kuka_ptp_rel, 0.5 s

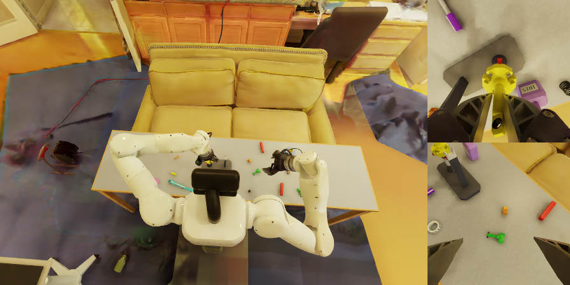R joints -112 -40 127 -124 -5 50 89, 333 -285 394, 35 43 -83, 78 -63 0, 85. L joints -10 -47 21 -118 33 -38 -56, 383 52 347, 22 -13 -97, 51 86 0, 14. Camera -164 -8 1500, 49 3 -87, 6 -100 0

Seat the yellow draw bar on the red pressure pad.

L: PTP_REL {A1 -0.15, A2 0.11, A3 -0.06, A4 -0.15, A5 -0.03, A6 -0.08, A7 -0.03}
L: GRIP(27.6)
